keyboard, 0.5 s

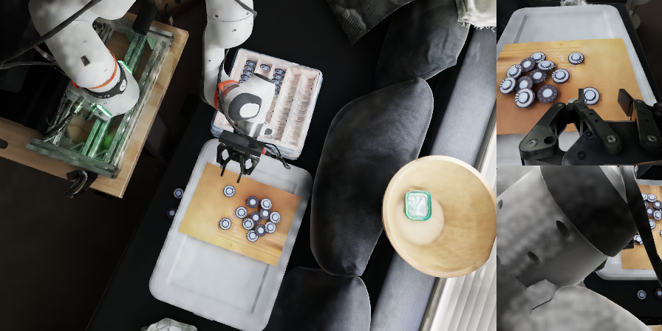R -57 1300 251, -31 62 -72, -93 -2 38, 53. Camera 1200, 0 98 22, 100 0 0

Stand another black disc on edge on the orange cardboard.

> f1 w3 i1 l1 x1
